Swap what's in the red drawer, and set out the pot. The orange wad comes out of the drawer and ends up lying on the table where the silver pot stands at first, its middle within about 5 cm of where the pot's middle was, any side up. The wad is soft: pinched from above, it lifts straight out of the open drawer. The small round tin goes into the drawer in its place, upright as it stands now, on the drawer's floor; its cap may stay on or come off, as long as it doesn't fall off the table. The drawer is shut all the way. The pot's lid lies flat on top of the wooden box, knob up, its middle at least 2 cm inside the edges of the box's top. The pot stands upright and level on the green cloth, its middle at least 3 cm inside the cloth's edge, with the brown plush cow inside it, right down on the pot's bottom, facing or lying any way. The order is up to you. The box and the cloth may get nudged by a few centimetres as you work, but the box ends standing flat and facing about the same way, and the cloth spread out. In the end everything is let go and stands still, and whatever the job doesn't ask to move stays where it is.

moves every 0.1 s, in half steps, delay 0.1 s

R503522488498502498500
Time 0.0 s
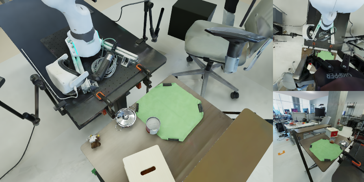C555 R471577392482598509560504580089e401518471

R507542476498506498500
R512566461496510496500
R513582451496512496500
R513590445496516496500
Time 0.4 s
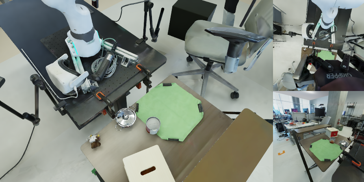C555 R472584389483598509562503579089e402517470

R506566456496512498500
R506564456494512498500
R508566452492514496500
R509576446492516496500
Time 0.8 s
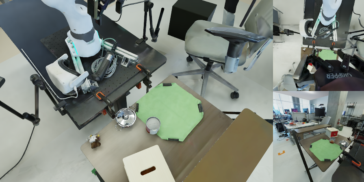C555 R474594384486599509566502576089e405515467

R504562456494512498500
R504566456494512498500
R507568450492514498500
R507578444492514496500
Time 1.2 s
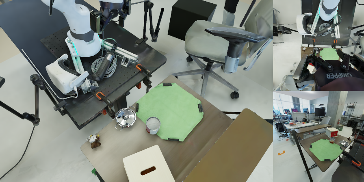C555 R476604378488599509569502572089e409513463

R502562454494512498500
R502566454494512498500
R505570450494514498500
R507580444492514498500
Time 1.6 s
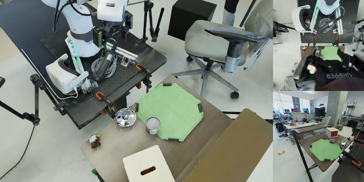C555 R477614373491599508573501568089e413510458

R502564454494512500500
R504568454494512500500
R505570450494514498500
R507580444492516498500
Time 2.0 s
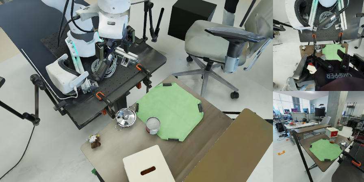C555 R479623368493600507576501565089e418508452

R502564454494512498500
R502568454494514498500
R506572452494514498500
R509582448492516496500
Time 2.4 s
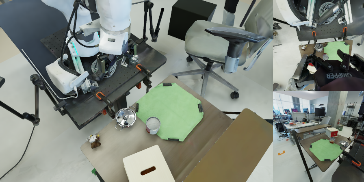C555 R480633362495600505579501561089e424506443

R506566458494514498500
R506572458494516498500
R508574456494516496500
R511582450492518494500
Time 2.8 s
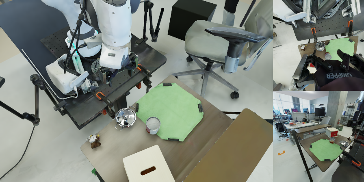C555 R482645356498600502583501555089e432507432

R508566458494516496500
R508572460498512496500
R512574457500508498500
R517582449500506498500
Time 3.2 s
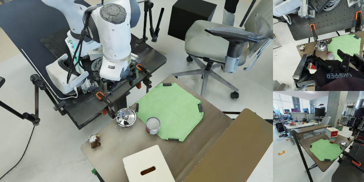C555 R482655353499600500586500551089e439509422

R514568455
R514570457
R514566461
R512562463
